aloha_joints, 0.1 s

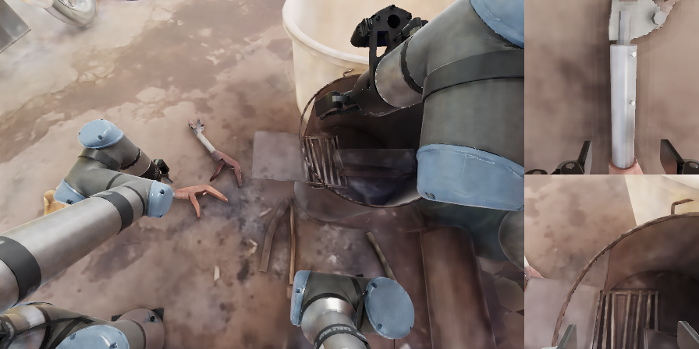R joints 76 -125 111 -103 -84 -14, 377 -235 412, 47 -1 -88, 1 -100 2, 88. L joints 68 -85 132 -139 -100 -100, 418 234 37, -3 -17 -98, 98 -20 0, 63. Camera 77 0 752, 45 -12 -88, -15 -99 6
[1.194, -1.481, 2.297, -2.418, -1.743, -1.752, 0.72, 1.321, -2.183, 1.939, -1.804, -1.466, -0.242, 1.00]

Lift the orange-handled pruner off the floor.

[1.188, -1.441, 2.308, -2.462, -1.745, -1.758, 0.72, 1.321, -2.183, 1.939, -1.804, -1.466, -0.242, 1.00]
